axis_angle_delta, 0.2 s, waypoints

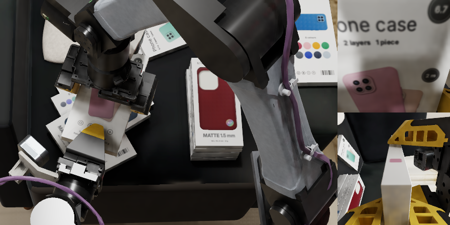R -254 388 221, 37 93 -1, 3 0 100, 15. L -233 449 225, 0 -1 -100, 93 -37 1, 88. Camera -276 10 1229, 13 37 -92, 99 -9 10

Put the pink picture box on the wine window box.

right position: 0.0 0.1 -0.1; rotation: -0.43 -0.90 0.03 2.7; gripper: 0.0
left gripper: 7.4
